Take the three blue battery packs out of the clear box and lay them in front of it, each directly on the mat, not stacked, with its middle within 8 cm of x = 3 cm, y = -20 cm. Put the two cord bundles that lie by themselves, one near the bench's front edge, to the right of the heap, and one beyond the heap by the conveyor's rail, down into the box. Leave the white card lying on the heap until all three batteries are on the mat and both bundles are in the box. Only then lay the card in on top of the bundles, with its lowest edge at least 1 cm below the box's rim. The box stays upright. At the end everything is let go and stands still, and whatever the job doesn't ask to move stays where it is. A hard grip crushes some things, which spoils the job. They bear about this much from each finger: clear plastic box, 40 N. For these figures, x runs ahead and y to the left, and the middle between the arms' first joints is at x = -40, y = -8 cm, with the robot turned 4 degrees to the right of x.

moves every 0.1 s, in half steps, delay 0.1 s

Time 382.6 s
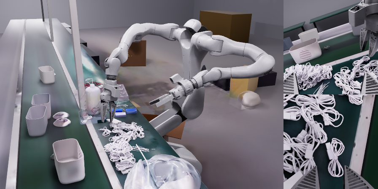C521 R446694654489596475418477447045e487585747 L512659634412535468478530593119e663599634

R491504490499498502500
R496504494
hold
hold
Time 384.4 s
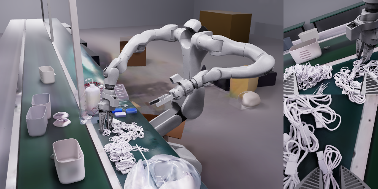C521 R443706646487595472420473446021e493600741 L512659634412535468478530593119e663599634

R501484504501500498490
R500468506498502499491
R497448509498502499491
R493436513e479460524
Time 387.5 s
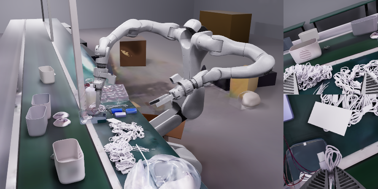C521 R428682682487598486497485401010e481580763 L512659634412535468478530593119e663599634

R497558527511462506491
R503562516509476503491
R507556509504492499491e503542491
R504548508e503538499
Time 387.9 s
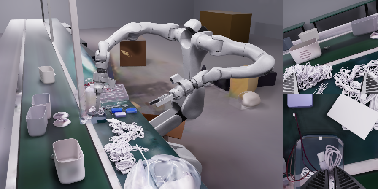C521 R427691686486598488517491402010e482585761 L512659634412535468478530593119e663599634

R503540510
R502532507
R501526504
R500522506
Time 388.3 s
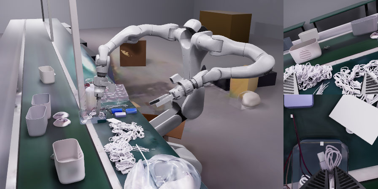C521 R427697686486598488517491402010e482589761 L512659634412535468478530593119e663599634

R500520506
R500520506
R499520508502498501491
R501520509
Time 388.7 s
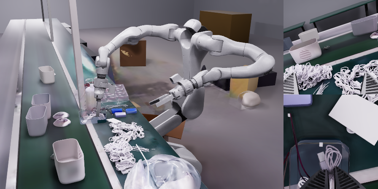C521 R427699686486598488517491402010e483591760 L512659634412535468478530593119e663599634

R501518509
R501514509
R499510508
R500510506
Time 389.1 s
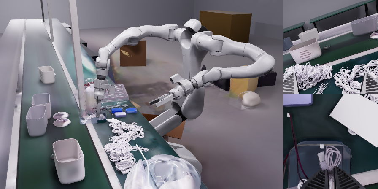C521 R427701686486598488517491402010e483592760 L512659634412535468478530593119e663599634

R500508506
R502508507
R500506506
R501504503
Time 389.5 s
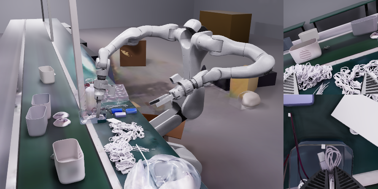C521 R427702687486598489518491402010e483592760 L512659634412535468478530593119e663599634

hold
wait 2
R501500503502498501518
R499498502502498501518
R509462499499506497515
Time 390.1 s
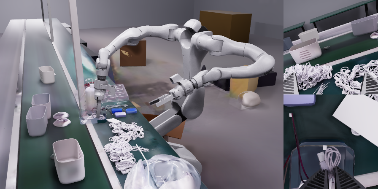C521 R427702687486598489518492402018e483591760 L512659634412535468478530593119e663599634

R516428497497512497500
R525428483491524497508
R535448479487532495508
R544472477487534493523
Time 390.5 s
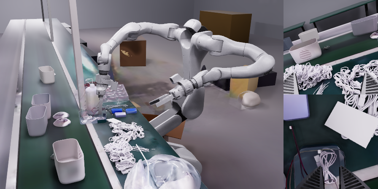C521 R433693686488599488507489401031e481584766 L512659634412535468478530593119e663599634

R547484476488534492520e496486535
R546494478490532492528e496498528
R539504486492528493520
R536508489494522494510
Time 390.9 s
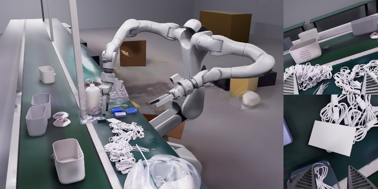C521 R441691682490598483483481403064e480580772 L512659634412535468478530593119e663599634

R520502490495512496500
R517500489494510498537
R519500488494512498537
R519500490495512496519
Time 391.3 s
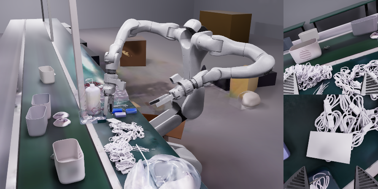C521 R446692681490598481474479406095e480580774 L512659634412535468478530593119e663599634

R514498490497510497500
R512498491496508499500
R514500490496506499500
R513500492497506497500
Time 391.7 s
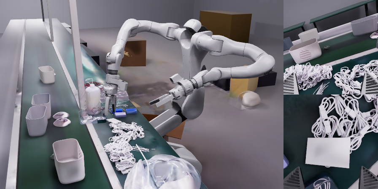C521 R448693680490597479468477408105e480581775 L512659634412535468478530593119e663599634

R512500491497508497500
R511500493499506497500
R508498494
R506498496
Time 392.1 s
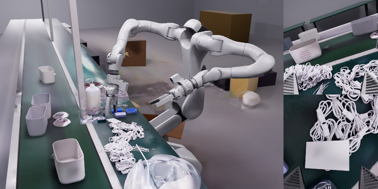C521 R450693679491597479464477410105e480581775 L512659634412535468478530593119e663599634

R503498497
R503498497
hold
hold
